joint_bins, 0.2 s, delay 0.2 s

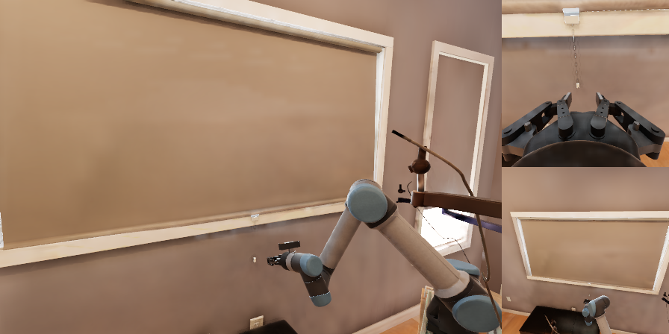R joints -166 -43 111 -222 -129 18, 661 139 119, 83 -44 -34, -48 -88 -2, 52. Camera 71 1122 698, 59 -79 -13, -80 -60 1

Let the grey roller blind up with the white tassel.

128 127 129 129 129 128 156
